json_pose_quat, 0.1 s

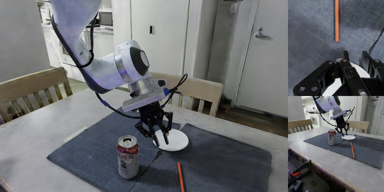R 578 -122 66, -11 -49 -86, -45 80 -40, 25. Camera 107 -361 487, 75 50 -43, 55 -83 0
{"arm": {"position": [0.578, -0.122, 0.066], "rotation": [0.110, 0.211, -0.942, 0.236], "gripper": 0.025}}

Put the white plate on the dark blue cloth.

{"arm": {"position": [0.593, -0.093, 0.070], "rotation": [0.051, 0.197, -0.937, 0.285], "gripper": 0.026}}
